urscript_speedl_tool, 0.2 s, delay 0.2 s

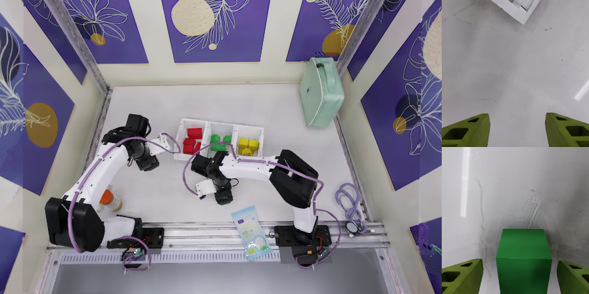R -2 920 326, 3 100 -1, -25 2 97, 55. L -271 810 423, 5 96 28, 48 22 -85, 40. Camera 946, -1 86 50, 100 1 0

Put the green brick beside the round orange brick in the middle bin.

speedl(in_tool([0.001, 0.000, 0.002, 0.00, 0.00, 0.00]), a=5) # right
rq_move(206) # right
speedl(in_tool([0.000, 0.000, 0.000, 0.00, 0.00, 0.00]), a=5) # left
rq_move(144) # left
